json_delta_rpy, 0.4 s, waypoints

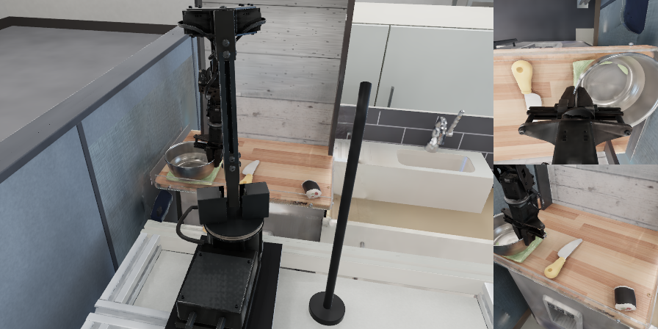R 247 103 45, 0 8 -100, 1 100 8, 7. Camera -455 -116 505, 82 17 -54, 20 -98 0

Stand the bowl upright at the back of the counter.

{"arm": {"position": {"x": 1.9, "y": -1.9, "z": 29.2}, "rotation": {"roll": 0.1, "pitch": -0.2, "yaw": -0.3}, "grip": 0.00}}
